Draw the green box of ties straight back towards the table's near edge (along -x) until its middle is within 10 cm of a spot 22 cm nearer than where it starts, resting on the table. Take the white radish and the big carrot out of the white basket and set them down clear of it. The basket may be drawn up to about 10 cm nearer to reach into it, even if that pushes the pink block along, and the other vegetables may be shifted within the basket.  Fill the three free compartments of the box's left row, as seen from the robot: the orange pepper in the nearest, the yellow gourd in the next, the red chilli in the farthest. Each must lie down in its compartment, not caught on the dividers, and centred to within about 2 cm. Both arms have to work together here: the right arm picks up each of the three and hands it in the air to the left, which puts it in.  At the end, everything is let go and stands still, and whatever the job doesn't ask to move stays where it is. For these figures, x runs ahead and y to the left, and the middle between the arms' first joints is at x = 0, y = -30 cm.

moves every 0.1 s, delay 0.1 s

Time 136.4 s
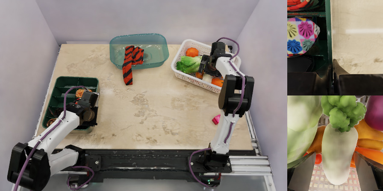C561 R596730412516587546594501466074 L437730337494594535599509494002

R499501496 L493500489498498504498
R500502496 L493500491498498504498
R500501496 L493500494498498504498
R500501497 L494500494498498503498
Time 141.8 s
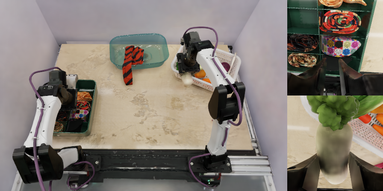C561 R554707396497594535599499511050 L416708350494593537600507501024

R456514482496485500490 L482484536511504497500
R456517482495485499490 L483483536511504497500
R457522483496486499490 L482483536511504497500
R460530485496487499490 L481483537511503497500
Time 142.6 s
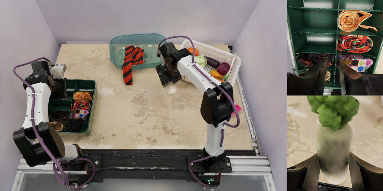C561 R533714385491596528595500532050 L404706362498590543600502501024

R478553502 L488484529510503498500
R481547504 L494486521509503499500
R484540505 L499486516508503499500
R485535506 L500486514508503499500
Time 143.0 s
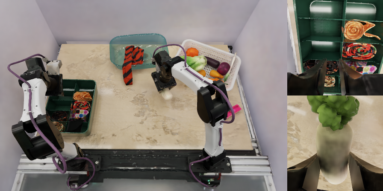C561 R529725383490596526594500535050 L401706367499589545600500501024

R487530505 L500486514508503500500
R489529504 L499487514507502500500
R492528502 L499488512507502500500
R493529502 L499491509505501500500
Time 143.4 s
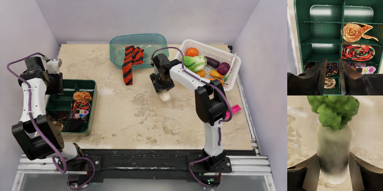C561 R527729384489596527594501534050 L401704369501588548600500500024

R493529502 L499496504
R493529501
R493529501
R494526501
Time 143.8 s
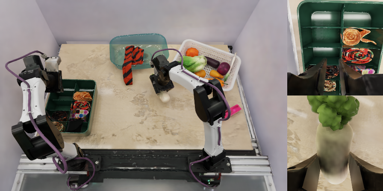C561 R527733384489595528594501534050 L401702371501586551600499499024

R494523501
R494521500
R494520500
R495520499
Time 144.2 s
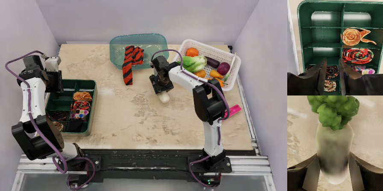C561 R527734385489595528594501534050 L401702371501586551600499499024

R496517499
R498511499
R499503501
R499498502
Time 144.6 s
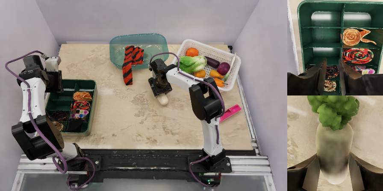C561 R526739384490596526594501535050 L401702371501586551600499499024

R500498501
R501498500
R501498500
R501498500
R501498500
R501498500
R501498500
R501498500
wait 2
R500498500500500500518
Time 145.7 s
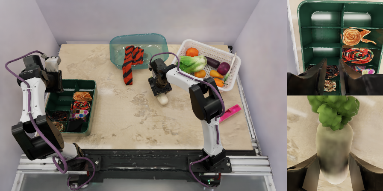C561 R525739385489596527594501534050 L401702371501586551600499499024

R500498500500500500518
R500498500500500500516
hold
hold
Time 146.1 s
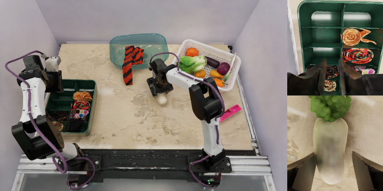C561 R525739385490596527594501534067 L401702371501586551600499499024

hold
hold
R501479500
R501460500
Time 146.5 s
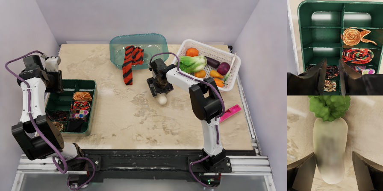C561 R526739384490596526594501534067 L401702371501586551600499499024

R508440503500494501500
R515426507501489502500
R531425508500482502500
R545431508498477501500
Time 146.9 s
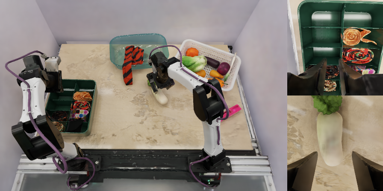C561 R526725386489596526592500539067 L401702371501586551600499499024

R553452505496476500500
R551468503495476501500
R545478500495475502500
R529484499497480503500
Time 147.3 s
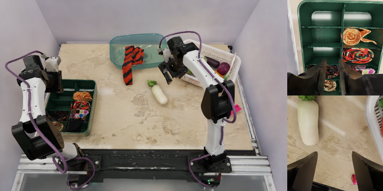C561 R545710390485597522584501554067 L401702371501586551600499499024

R526486503499480504500
R528490506500480505500
R536489510501480506500
R530491510501485505500
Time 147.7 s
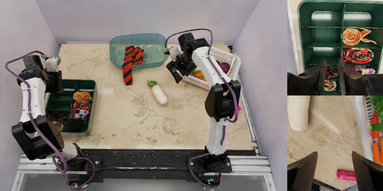C561 R552707391481597518575502566067 L401702371501586551600499499024

R531495510501484505500
R530499510501482506500
R533501512502480507500
R526505511501484507500
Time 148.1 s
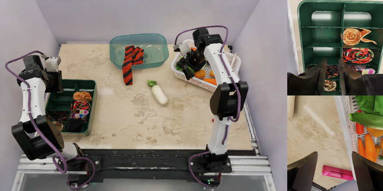C561 R564703394477595519567501574067 L401702371501586551600499499024

R530506511501485507500
R528506511503483507500
R532504514504481508500
R524504511503485507500
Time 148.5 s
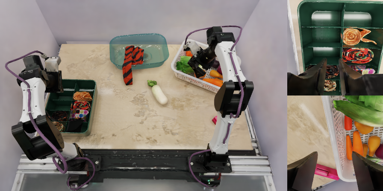C561 R575703397473594519558500582067 L401702371501586551600499499024

R528509512503486507500
R525514509502486507500
R525517510502486508500
R520516509502489508500
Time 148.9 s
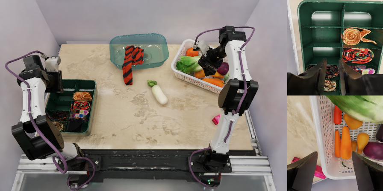C561 R586703400469593520549498587067 L401702371501586551600499499024

R516518507500492507500
R508518506499493506500
R504519506499494506500
R502519505498496506500
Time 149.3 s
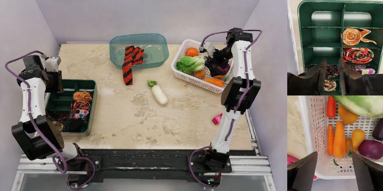C561 R593707401467592519545498589067 L401702371501586551600499499024

R503517503498497506500
R503516503498498506500
R503515504498498506500
R503514504499499506500
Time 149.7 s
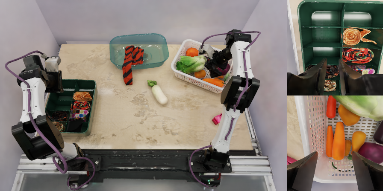C561 R594710402466593516543499590067 L401702371501586551600499499024

R503514504499499506500
R502513502499499506500
R500512502499498506500
R499512502499498506500
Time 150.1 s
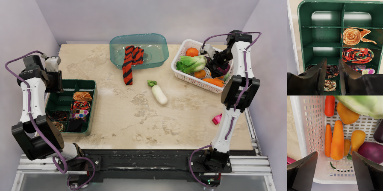C561 R595711402466593516543500590067 L401702371501586551600499499024

R498511502499498506500
R498510502499499506500
R497509502499499506500
R498508502499499505500
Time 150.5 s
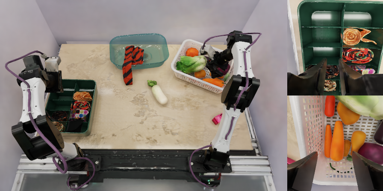C561 R595713402464592515542501591067 L401702371501586551600499499024

R498504502500500504500
R498499501
R498497500
R499497500
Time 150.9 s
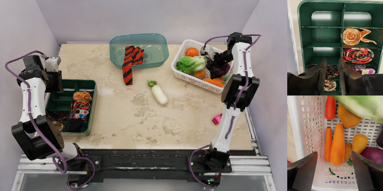C561 R595715403461591515542503591067 L401702371501586551600499499024

R500497499
R501497499
R501497499
R501498499
R501498500
R501498500
R501498499
R501510504500502499473
R501523508500505499473
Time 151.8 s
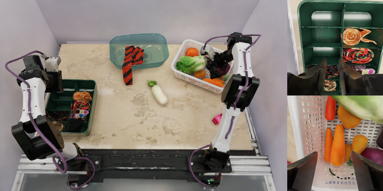C561 R595715403460591515542503591063 L401702371501586551600499499024

R501532509500505499480
R500539509500506499500
R501535510501505499500
R501531511502504499500
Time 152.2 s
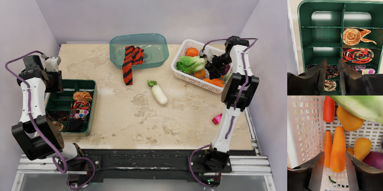C561 R595724404460591515545505589040 L401702371501586551600499499024

R501521510502503498500
R500521507
R499523504
R498525502
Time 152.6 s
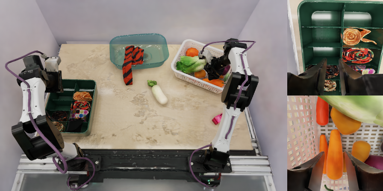C561 R595727406461590518546503589040 L401702371501586551600499499024

R498521502
R498519503
R498520502
R498522501
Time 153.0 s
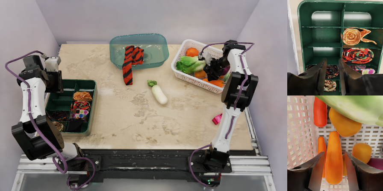C561 R596729406461590519547502588040 L401702371501586551600499499024

R497524500
R497523500
R497522499
R497520499
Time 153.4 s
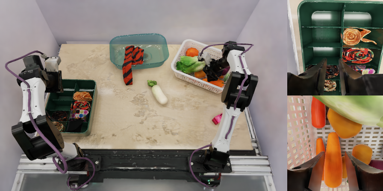C561 R596732406461590519547501588040 L401702371501586551600499499024

R497518499
R497518499497501499500
R496518498497501499500
R496518498497501499500
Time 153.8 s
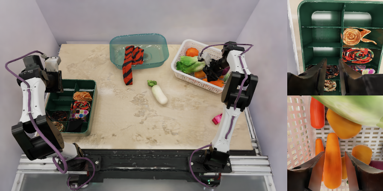C561 R596732407462590520547501588040 L401702371501586551600499499024

R497516498497500499500
R498512499
R499506500
hold
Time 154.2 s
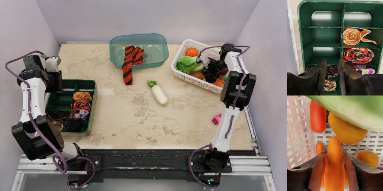C561 R595736406462591517547503588040 L401702371501586551600499499024

R501498500
R501498500
R500498499
R500498499
R500498499
R500498500
R500498500
R500498500
R500498500
R500498500500500500472
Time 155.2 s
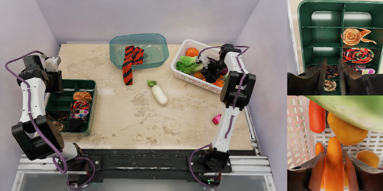C561 R595737406462591517547503588040 L401702371501586551600499499024

R500498500500500501472
R500498499500500500481
R500498500500500500488
R500498500500500500488
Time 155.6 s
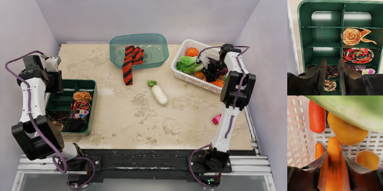C561 R595737406462591517547503588025 L401702371501586551600499499024

R500498500500500500488
R502484500
R505469500
R506449502
R507437502
R504432496503500500490
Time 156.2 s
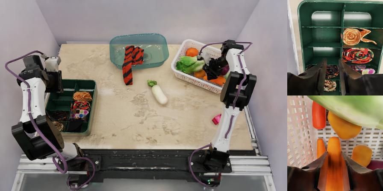C561 R595724408463591520547500588025 L401702371501586551600499499024

R500435488503499501490
R490455471499496502490
R484459464499493503490
R480462463501492503490
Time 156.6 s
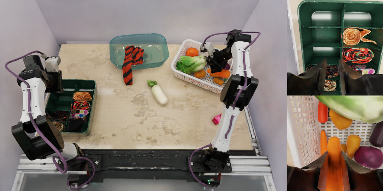C561 R594711404463591519546501589025 L401702371501586551600499499024

R476472461501490504490
R472486461500489505490
R468496461499487506490
R467500465502487506490
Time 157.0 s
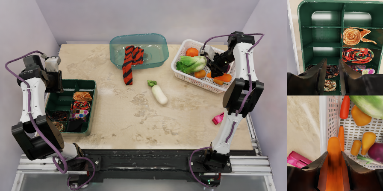C561 R589706392460591513540505591025 L401702371501586551600499499024

R468500468505487505490
R469498470508488505490
R470499473510488505490
R471502475510489505490
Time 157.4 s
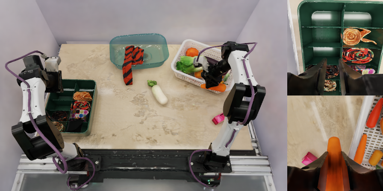C561 R579709377455589504529510595025 L401702371501586551600499499024

R472507476509489506490
R473514479508490505490
R474520480508491505490
R477521484507492505490
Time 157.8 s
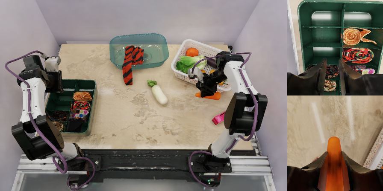C561 R573713367453588502521509597025 L401702371501586551600499499024

R481527490508494504490
R485531497508496504490
R487533500508497504490
R489530504508498504490
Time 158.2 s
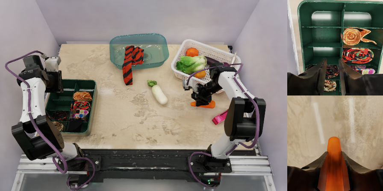C561 R568723360452588499516509598025 L401702371501586551600499499024

R490524508508499503490
R490520509507499503490
R491517508506500503490
R493513506505500503490
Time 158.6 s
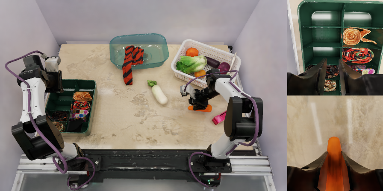C561 R567731359452587502514506599025 L401702371501586551600499499024

R494513504503500503490
R494512504502500503490
R494512503501500503490
R494514502500500503490
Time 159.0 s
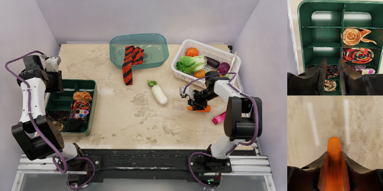C561 R567734360452587505514502599025 L401702371501586551600499499024

R494515500500500503490
R494515500500500503490
R494512500500500503490
R494509501500500503490
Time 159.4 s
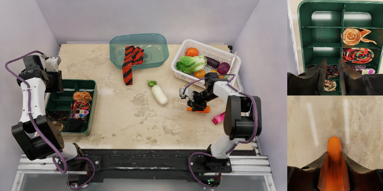C561 R567736360452587505514502599025 L401702371501586551600499499024

R494507501500500503490
R494506499499500503490
R494506498499500503490
R495505498499500503490
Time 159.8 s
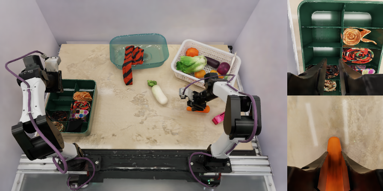C561 R566737361451587506514501599025 L401702371501586551600499499024

R496503499
R497502500
R498502499
R499502499
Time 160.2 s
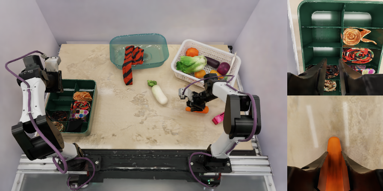C561 R565738361449586506514502599025 L401702371501586551600499499024

R500502499
R500502499
R500502499
R500502499
R500501499
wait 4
R500501499499500500540
R500501499499500500540
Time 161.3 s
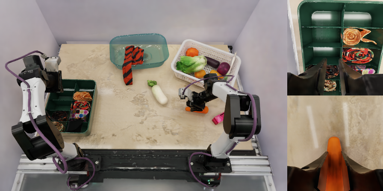C561 R565738361449586505514502599032 L401702371501586551600499499024

R501500499499500500537
R501494503502501500507
R502493504
R502493504
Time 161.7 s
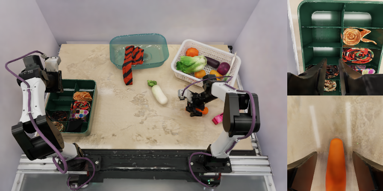C561 R565740359449586503514505599068 L401702371501586551600499499024

R501493504
R501493504
R502475504
R502457503
R503440510503501503500
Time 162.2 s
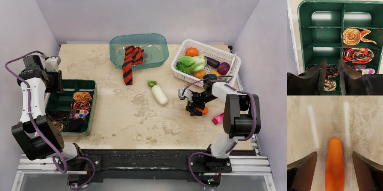C561 R565737360449586505514503599068 L401702371501586551600499499024

R505431514504501505500
R509435520504501509500
R514441523503500512500
R516457527503499513500
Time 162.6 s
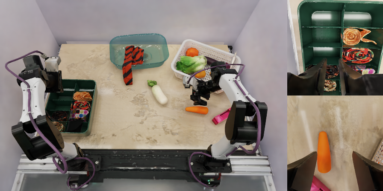C561 R567716368445583514517494598068 L401702371501586551600499499024

R516474530502498513500
R514489529500497512500
R508497519499497509500
R510496523501497509500
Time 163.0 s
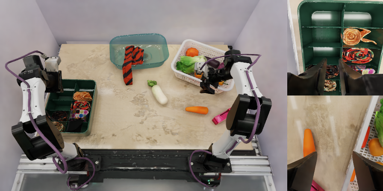C561 R574706380437575520520490598068 L401702371501586551600499499024

R513496527503497509500
R518495537505498510500
R514501528503499508500
R514502527503499508500
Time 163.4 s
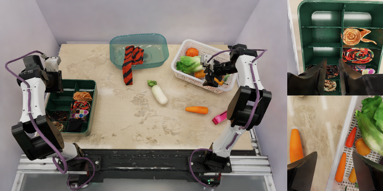C561 R579703388433570524520487597068 L401702371501586551600499499024

R513500529503498509500
R518498539505498510500
R514502528503498508500
R515509525501499508500
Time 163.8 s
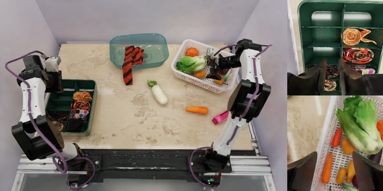C561 R584702399429564528521482596068 L401702371501586551600499499024

R512512523500499508500
R514512529502499508500
R510515522501499507500
R508519513499499506500
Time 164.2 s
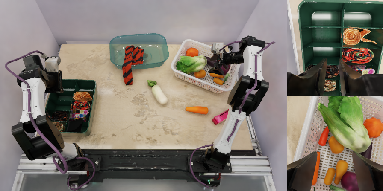C561 R589704408425559530523480595068 L401702371501586551600499499024

R506518509499499504500
R505518509499499503500
R504519509499499503500
R504518507
